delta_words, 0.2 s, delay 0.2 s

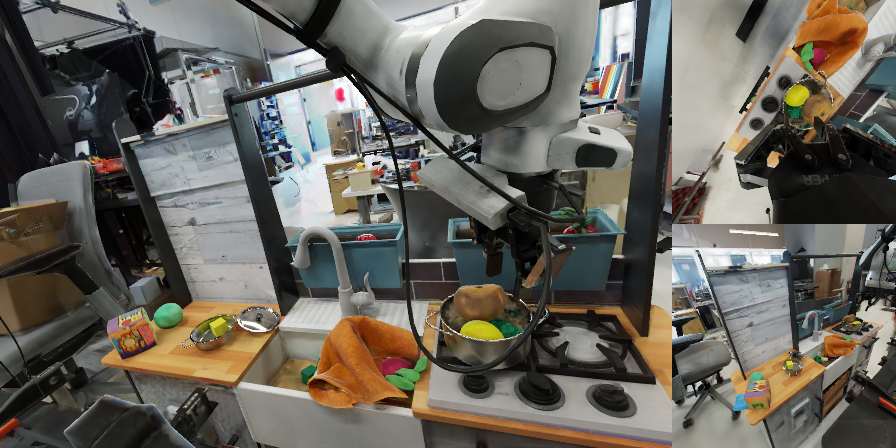R 185 256 399, -5 98 17, -27 -18 95, 49. Camera 537, -6 31 95, 98 20 0

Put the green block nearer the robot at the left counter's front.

R left 66 up 7 away 22 tipnear 2 ccw 5 tipright 3 close 1
